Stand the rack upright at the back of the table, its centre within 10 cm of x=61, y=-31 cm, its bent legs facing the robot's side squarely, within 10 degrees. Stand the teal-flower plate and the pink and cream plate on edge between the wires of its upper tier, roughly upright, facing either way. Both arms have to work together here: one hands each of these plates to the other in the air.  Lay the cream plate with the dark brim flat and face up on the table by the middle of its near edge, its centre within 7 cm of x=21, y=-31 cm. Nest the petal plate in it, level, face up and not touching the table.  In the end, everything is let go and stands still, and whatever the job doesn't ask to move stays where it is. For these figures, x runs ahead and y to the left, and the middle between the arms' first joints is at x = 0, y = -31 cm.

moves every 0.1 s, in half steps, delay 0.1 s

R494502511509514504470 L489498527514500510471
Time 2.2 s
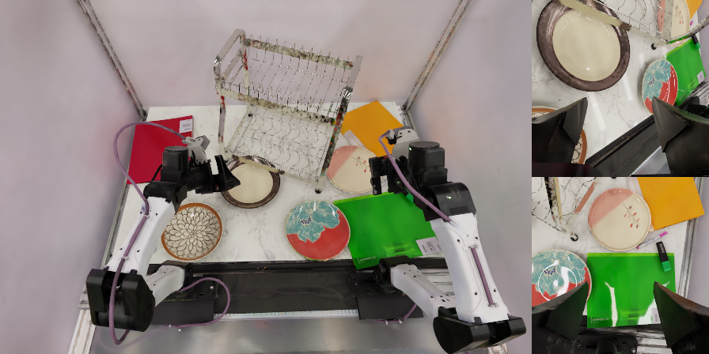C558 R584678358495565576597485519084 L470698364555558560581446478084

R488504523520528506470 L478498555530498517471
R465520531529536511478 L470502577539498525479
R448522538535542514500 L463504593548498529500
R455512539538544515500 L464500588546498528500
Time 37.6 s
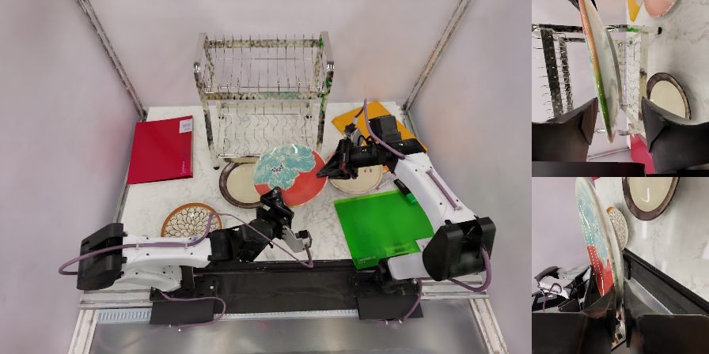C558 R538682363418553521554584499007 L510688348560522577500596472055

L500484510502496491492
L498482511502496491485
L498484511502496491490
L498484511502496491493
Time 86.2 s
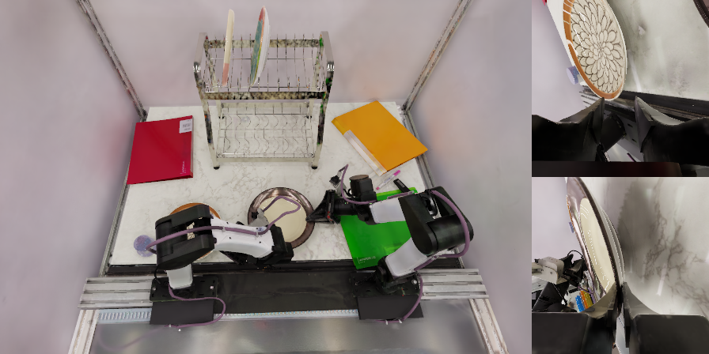C558 R535732351414548520549587501006 L463727323443563552560575474039

L504502501
L504502501
L504502501
L504500501
L504500501
L504500501
R502510508502500498495 L499518516503504495500
R501520514505500495495 L496534533505508493500
R501526514506500497495 L483544538505508495500
R498524513506500499495 L472544544507506497500
R498520509506500499495 L475536541507506497500
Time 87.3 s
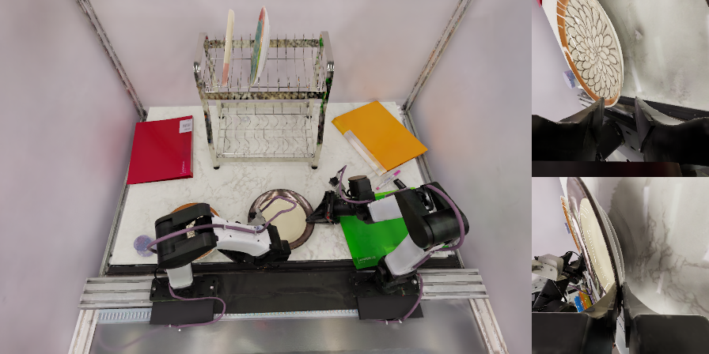C558 R535736351415550519551586499006 L460732325443564551560575473039

R499520504504500501495 L483530540509506496500
R500514502 L484524536507506497500
R502510500502500500495 L480522532507504497500
R501504496 L482514524506502499500
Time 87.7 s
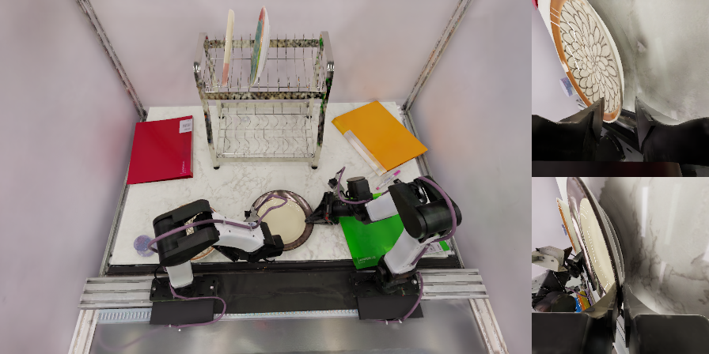C558 R535738352415550519551586500006 L456736329443564551560575473039

R501502494 L489506516506502499500
R501502494 L500502512507502495500
R503502495 L504502511509500492500
R503502495 L506506509509500494487
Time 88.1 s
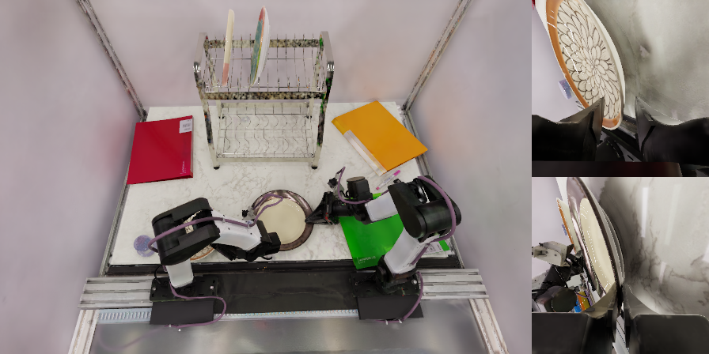C558 R535738352415550519551586500005 L455738329443564551560575473039

R503504495 L507508507507500497487
R501504494 L505506507506502499465
R501504494 L503504507506502499474
R503502495 L503502507506502499485
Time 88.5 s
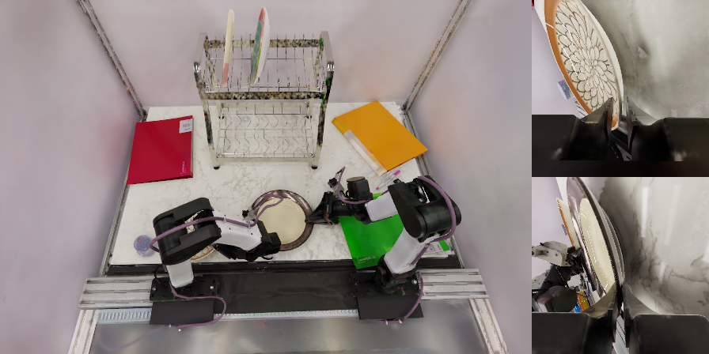C558 R535738352415550519551586500005 L455738330443564551560575473005

R503502495 L503500507506502499500
R501502496 L497496505504502501500
R501502496 L490492502503500506500
R501502496500500500522 L486474501503500507496
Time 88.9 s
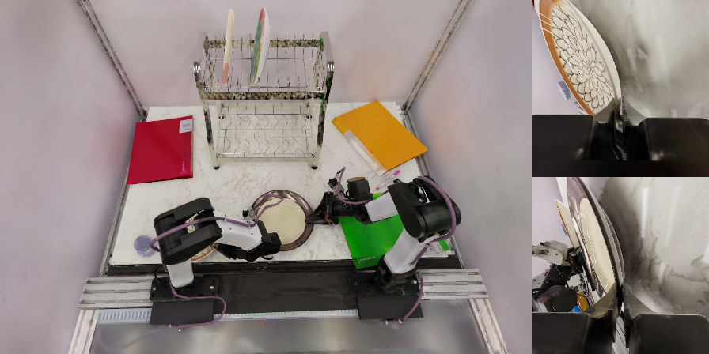C558 R535738352415549520550586501005 L455738330443564551560575473005

R501502496498500500522 L484456499502502510496
R504506487496498499519 L488430502502504510496
R506512478491496496500 L495404505503508507496
R517510472489494494508 L516390507504520509496
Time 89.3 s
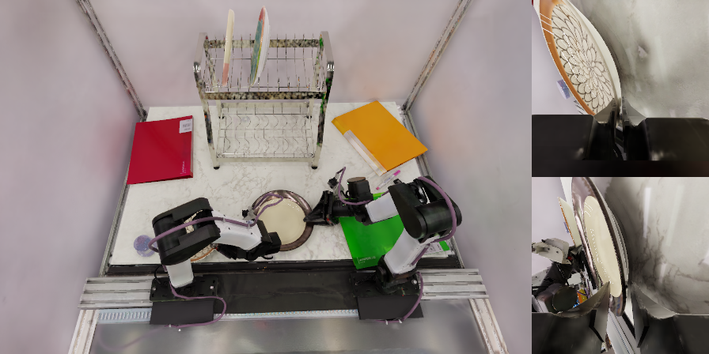C558 R534737351414547519549587502026 L457736330444566551563574474005

R530506468489494494509 L532390506505532513496
R529506470489496494507 L519412504502530520496
R538504466489496494512 L527426505503534524496
R545504457484494493511 L534432506505540526496
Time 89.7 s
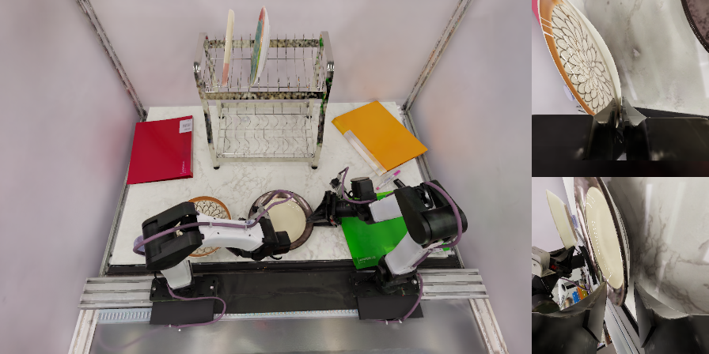C558 R537735349413547517548588503037 L466727329453567557564570469005

R546504454484494493508 L538434507505542526496
R554492463484498493505 L553440510507546525496
R557482471485498495505 L558442517510546522496
R559476480485500495500 L557444520513546524496
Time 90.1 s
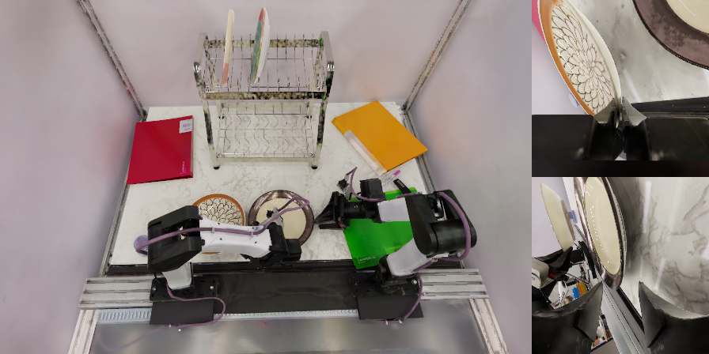C558 R545733346414548516549587501049 L476724328463569563558570458005

R560468505485502495500 L559444519514548522496
R558466515483500497500 L561446523516550521496
R559464523481502497500 L566448524518550519496
R551454492484500499500 L580452525519552515496
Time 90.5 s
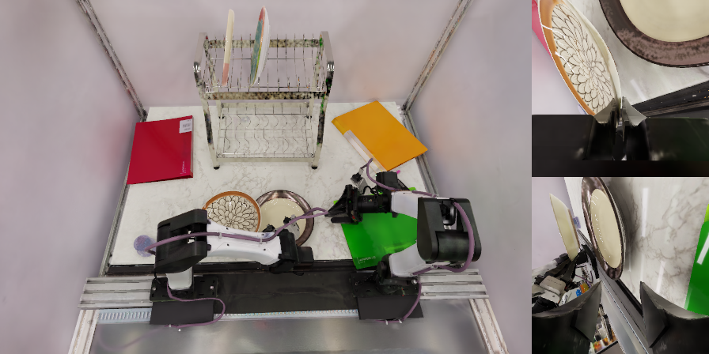C558 R554726353416549521550586500049 L486722327473568568547571447005

R541446458484498501500 L590454525519554513496
R526446436484496503500 L585454527520548510496
R513438439493492503500 L590458525520550508496
R502438447498490502500 L594460525522550506496
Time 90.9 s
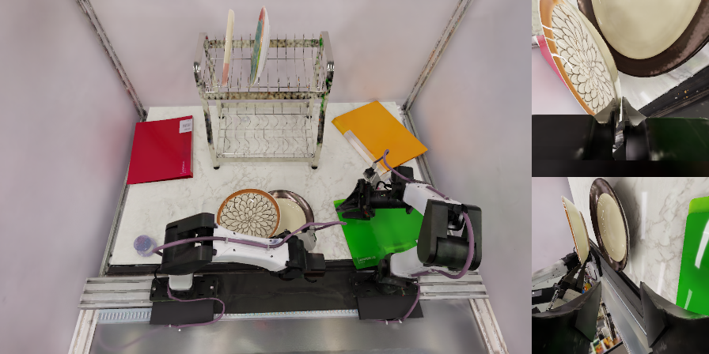C558 R560718350416549523551586500049 L498721327486569571535571438005

R498446456498490502500 L588462524521546504496
R498464466494494501500 L590466523522542500496
R500482478488498500500 L586468524524538495496
R501494485486498501500 L580470523523532494496
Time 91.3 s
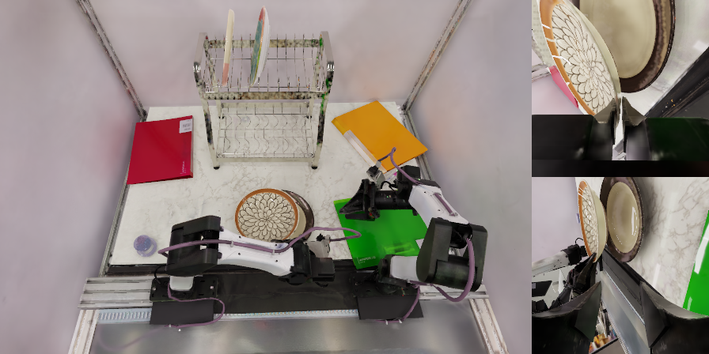C558 R560712347415548522551586506049 L508723327499570572522570432005

R502498489488500500500 L570466523523526492496
R502498491488500500500 L549474523524518495496
R503498493488500500500 L535478522524512497496
R503498493490500500500 L523482522522508498496
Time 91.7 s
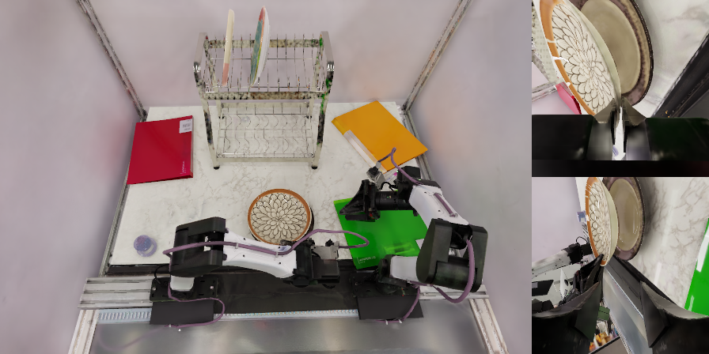C558 R560712346415549521551586505049 L514725327506570572516570431005

R503500495492500500500 L516482521522508500496
R501504494494500499500 L512480522522506500496
R501504496 L508484521522506500496
L504488522523506502496
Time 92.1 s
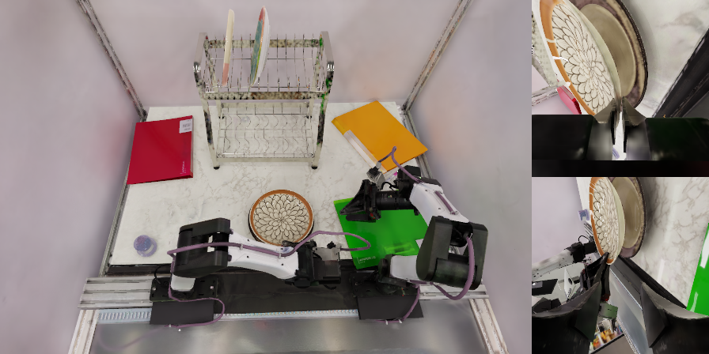C558 R560711345415549520550587502049 L515727327506570572514570430005

L504486522523506502496
L506480521522504500496
L508472521522504498496
L508468521522504498496
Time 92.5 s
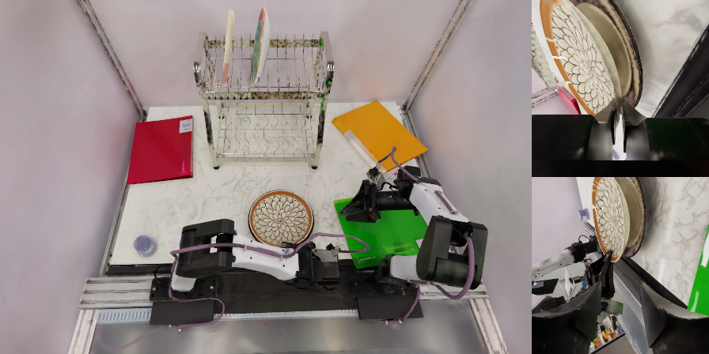C558 R560711345415549519550587501049 L514730327506570572513571430005

L506468521522504498496
L506468521522504500496
L504468520522502500496
L504468520520502498496
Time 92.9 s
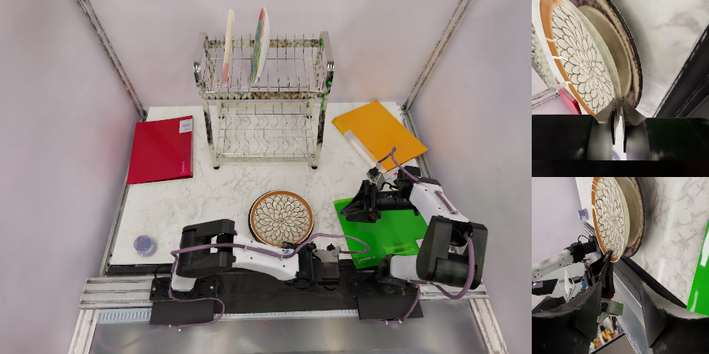C558 R560712345415549519551586501049 L515729327507568573511572432005

L503472518518500499496
L501476514514500497496
L500482510510498498496
L501488506506498497496
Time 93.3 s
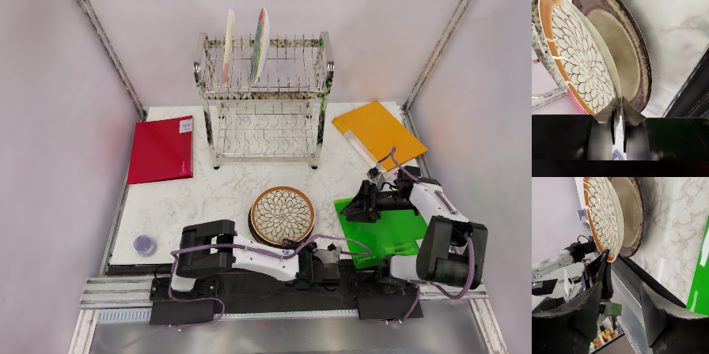C558 R560712345415550519551586501049 L515727329507563577511576436005

L500492502
L500494500
L502496498
hold
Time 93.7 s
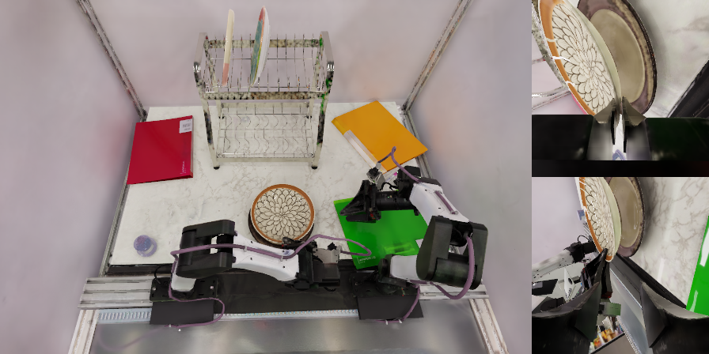C558 R560712345415550519551586501049 L515726330507562578511577438005

L502496498
L502496500
L502496500
L502496500
L502498500
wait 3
